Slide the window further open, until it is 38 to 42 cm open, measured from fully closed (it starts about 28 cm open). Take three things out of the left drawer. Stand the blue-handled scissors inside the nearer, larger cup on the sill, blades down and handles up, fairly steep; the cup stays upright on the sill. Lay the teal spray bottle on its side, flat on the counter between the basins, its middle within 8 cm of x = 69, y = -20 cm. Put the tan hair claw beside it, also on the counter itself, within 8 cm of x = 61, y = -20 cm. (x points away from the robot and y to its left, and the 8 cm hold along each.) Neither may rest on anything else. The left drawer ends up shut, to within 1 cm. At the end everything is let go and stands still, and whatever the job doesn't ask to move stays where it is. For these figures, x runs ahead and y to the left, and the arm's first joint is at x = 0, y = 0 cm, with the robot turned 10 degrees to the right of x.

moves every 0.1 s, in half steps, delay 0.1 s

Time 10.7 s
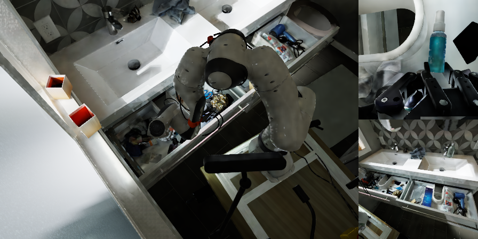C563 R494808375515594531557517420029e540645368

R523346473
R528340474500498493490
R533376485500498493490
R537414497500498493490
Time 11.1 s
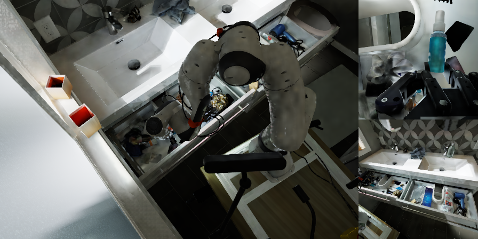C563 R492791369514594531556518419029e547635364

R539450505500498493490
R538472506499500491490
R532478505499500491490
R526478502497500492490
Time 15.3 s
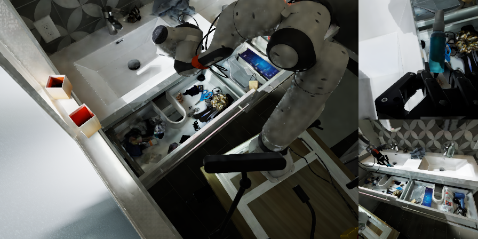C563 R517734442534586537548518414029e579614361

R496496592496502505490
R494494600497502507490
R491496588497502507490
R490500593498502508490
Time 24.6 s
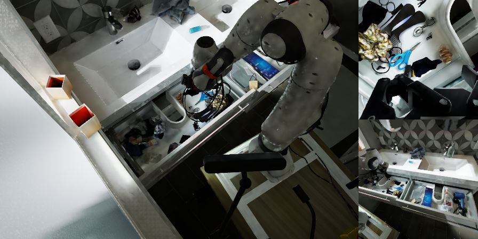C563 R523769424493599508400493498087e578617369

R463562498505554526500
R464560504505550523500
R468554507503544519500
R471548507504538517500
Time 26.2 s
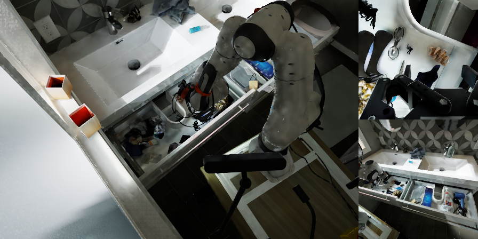C563 R515785423477595522417469546087e564630380

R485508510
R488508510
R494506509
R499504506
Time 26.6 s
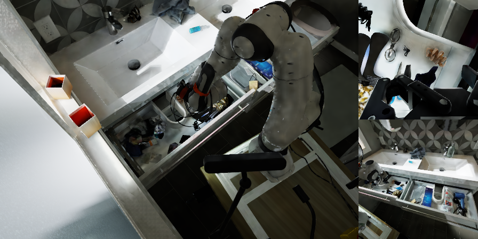C563 R513786424476595522418468547087e563631381

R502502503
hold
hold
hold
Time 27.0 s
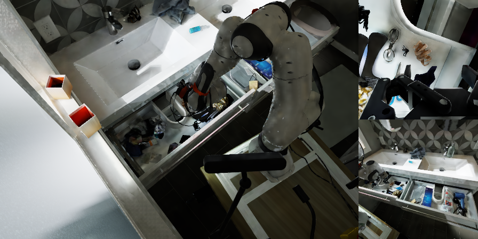C563 R513787424476595522418468548087e563632382

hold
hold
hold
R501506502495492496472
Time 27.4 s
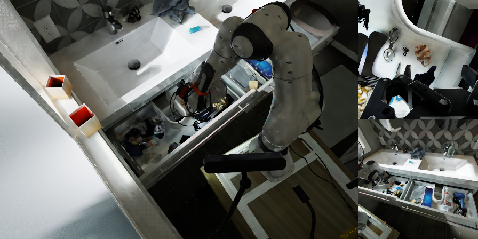C563 R513787424476595522418468547087e563632382

R502514506488486493472
R503528508478476488474
R503540515471466485485
R502552518470466487495
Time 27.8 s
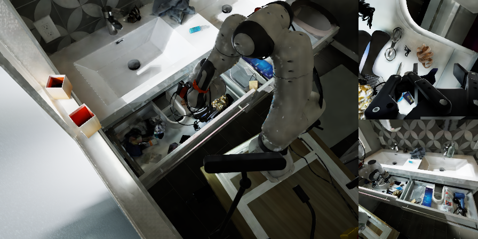C563 R513788424478596515414473542062e565632385

R500560519472468487500
R495570511479476490500
R488578500486484493500
R484580494492490496500
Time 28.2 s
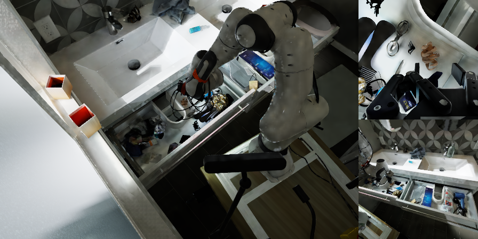C563 R513795428481598502407482533059e570637393

R486580490495494496500
R489568495497494495500
R490558499
R493546504
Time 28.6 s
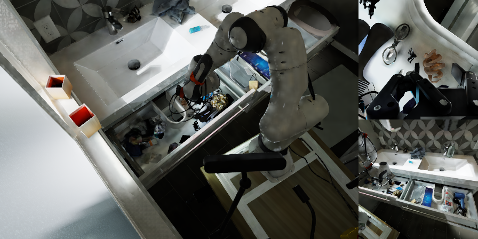C563 R511804426482598497407483532059e567644398

R497538507
R503528508
R504520507503496498500
R506514506503496498500
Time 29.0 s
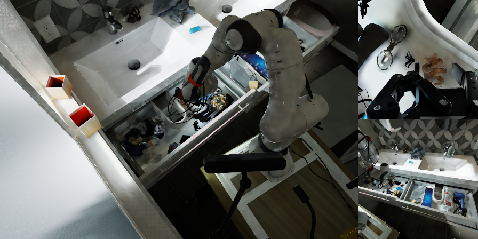C563 R510809426481598497407483532059e565648400

R506510506502496496500
R508508504502496496460
R508508504502496496460
R508508504502498496460
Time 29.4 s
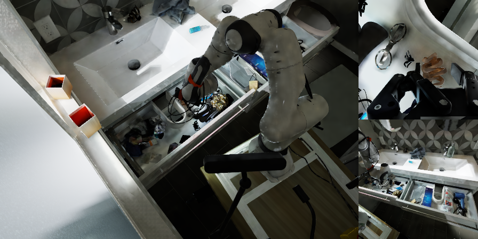C563 R510809426481598497406483531052e565649400

R506508501502500496460
R504506499501502497460
R503506498501504497460
R503506498501504497460
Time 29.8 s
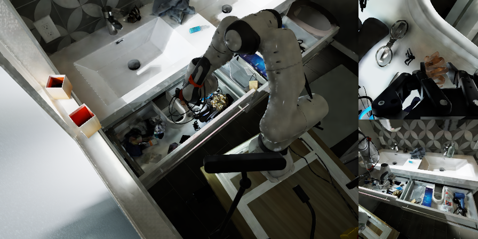C563 R510809427482598498406483529042e565649400

R503506498
R503506498
R503506498
R503506498
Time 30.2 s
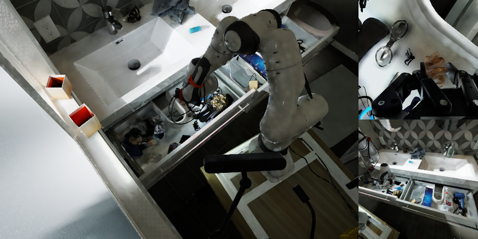C563 R510809427482598498406483529042e564649399

R509492496
R514476493
R523452487
R532428484
R542394477
R553368472
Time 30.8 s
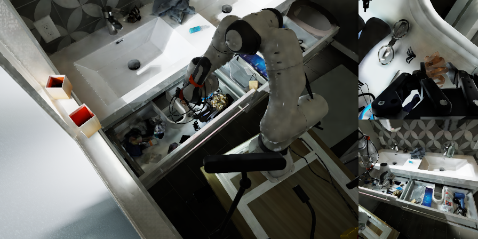C563 R511806427482598499406483529042e566646398

R560350463
R565344457493502497490
R557380460495502496490
R547420466495502496490
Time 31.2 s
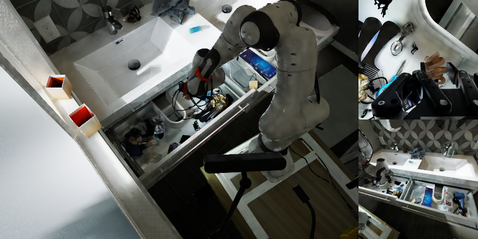C563 R515790426481598500406482529042e573633392

R535456470495502496490
R522478471495502496490
R515486476493502497490
R513486480
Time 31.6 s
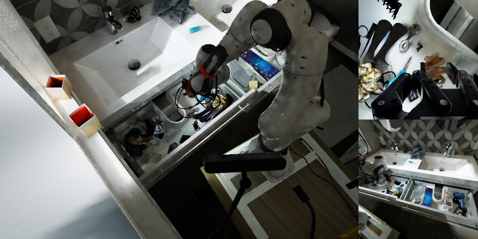C563 R519784424482598500406483529042e578627386

R510484486
R510484493
R508488497
R504494499
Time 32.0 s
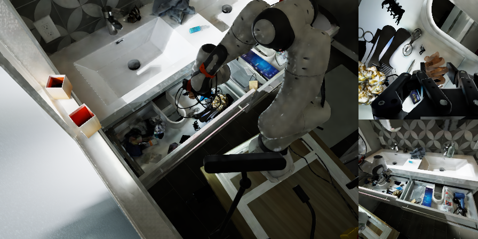C563 R520782422483599497406485531042e579625385

hold
R498504501
R498504501
R497504502
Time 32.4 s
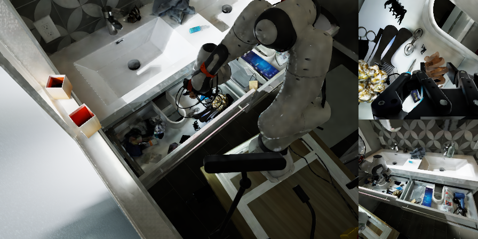C563 R521781422483599497406485530042e580624384

R497504502
R497504502
R497504502
R497504502
R497504502
R522476507499506496490
R548446514498510489490
R574410528496516483490
R592382538497522481490
R596366551498526479490
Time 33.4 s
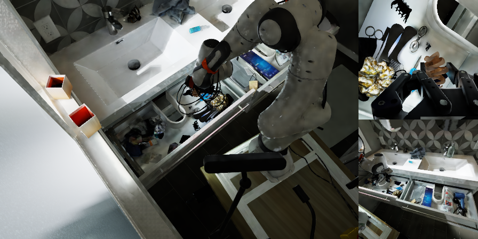C563 R526777424487599495407490534042e582621380

R595362557500528481490
R585368571499532484490
R574376583501532487490
R559390600502534492490
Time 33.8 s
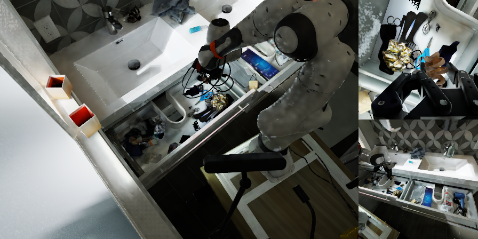C563 R539758433495600494411498545042e589614366

R546402613504534495490
R532424613503530498490
R519442609504526499490
R511456603504524499490
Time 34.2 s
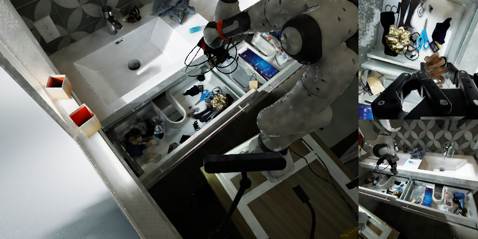C563 R546744448494600496418497557042e592612363

R505476576502518499490
R500484579502516499490
R495486587503518501490
R495484601505520504490
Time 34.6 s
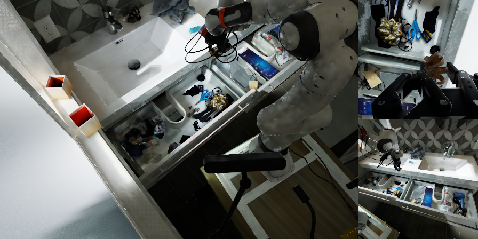C563 R546738459492600499422495562042e593613366

R497488583504516502490
R494492585502516503490
R489494589503516505490
R483494598504518507490
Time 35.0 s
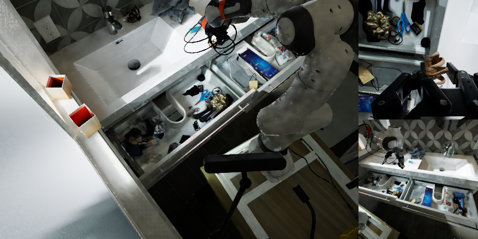C563 R545735470489599502426490566042e592615372

R486498581503516505490
R488514573502516506490
R490528564501514504490
R489536560502514503490
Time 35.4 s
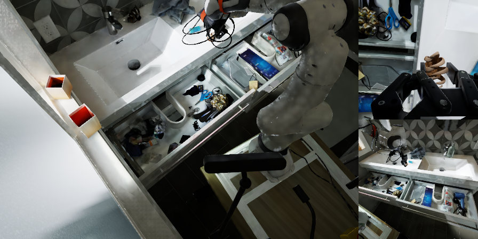C563 R543735480486599504429487569042e592618378

R490536557502514503490
R491528549504512502490
R495528539504510502490
R497526531506510501490
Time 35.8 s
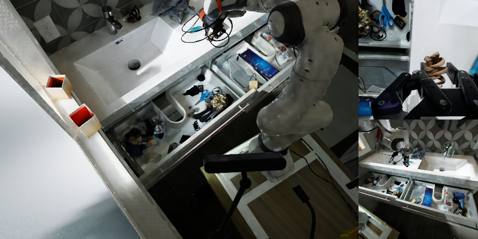C563 R542739485484599504431486571042e591621383

R498526526506508501490
R498526523504508499490
R499526520504508499490
R499526520504508499490
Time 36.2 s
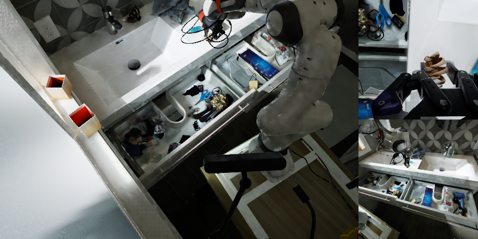C563 R542742486484599504431486571042e591622385

R499522520504508499490
R500516519504508499490
R500510519504508499490
R500506519504508499490
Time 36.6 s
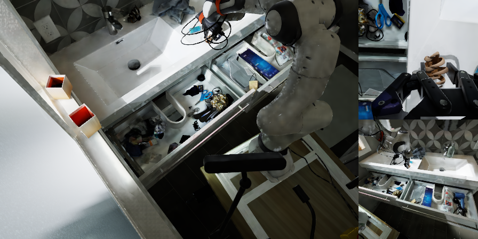C563 R542744486484599504431486571042e591623386

R500506519504508499490
R500506519504508499490
R499506517504506499490
R498506511
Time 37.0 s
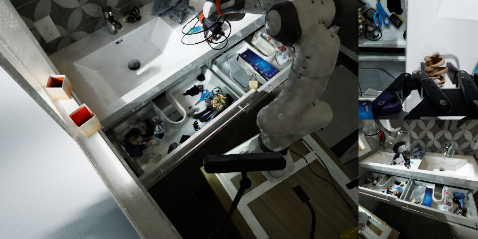C563 R542744487484598505433485573042e591623387

R496504505
R497504502
hold
hold
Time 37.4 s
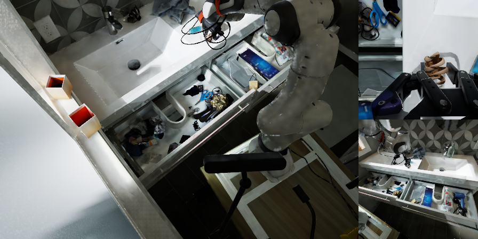C563 R542744488484598507434484573042e590624387

R503504498
R503504498
R503504498
R503504498
R503504498
R503504498
R503504498
R503504498499498498528
R503504498499498498528
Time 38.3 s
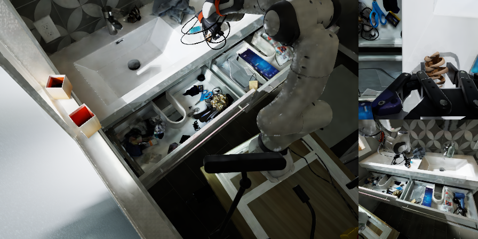C563 R542744488484598507434484573042e590624387

R503504498499498498528
R502500499500500500521
R500500500500500500512
R500500500
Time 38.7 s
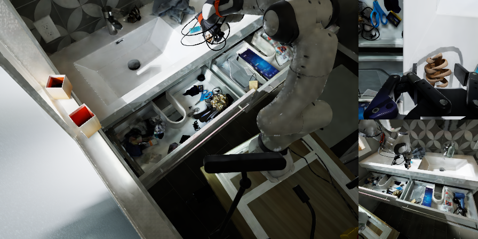C563 R542746488484599506434485573068e590625388

hold
hold
R502468496500500500518
R506440494500500500518
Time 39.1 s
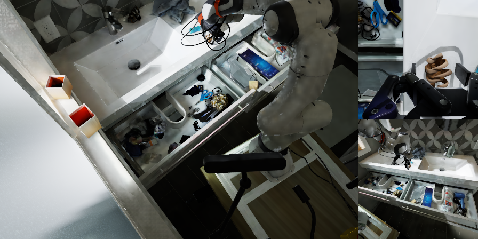C563 R542746488484599506434485573071e590624388

R515416471502500499515
R525396447501500497506
R537414418499500496500
R545442394501502494500
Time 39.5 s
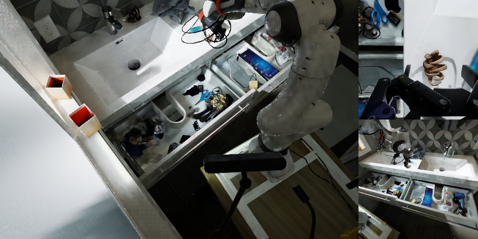C563 R543740487485599507433484573087e591622384

R548472380501502494500
R539484403
R535492408502502496500
R531498410
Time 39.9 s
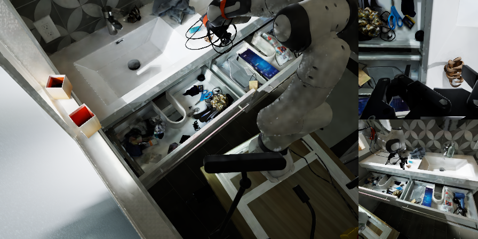C563 R548738475488599506433487573087e592616374

R532504403505502497500
R523496422505502497500
R519502420
R517508417505500497500
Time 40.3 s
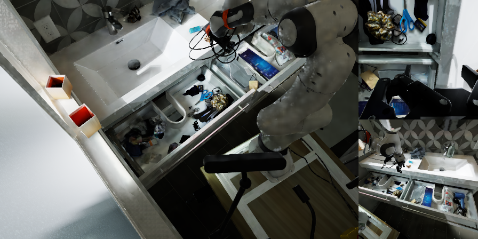C563 R552742464490599506432489573087e593613368

R517518410
R515508428
R507516431502498496500
R503524431
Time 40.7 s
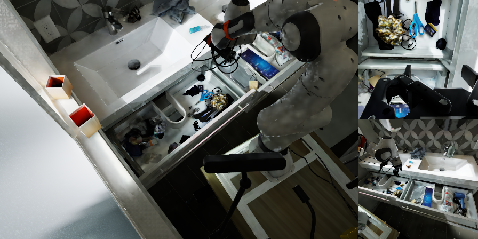C563 R554748454492600506431490572087e593612364

R498536427501496494500
R499524443
R490532449501496497500
R485542455499494498500
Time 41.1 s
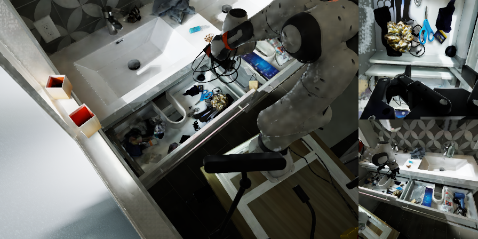C563 R554754445494600504429493570087e593612363

R479558454498492497500
R481546467
R475554473497494499500
R467558479497494499500
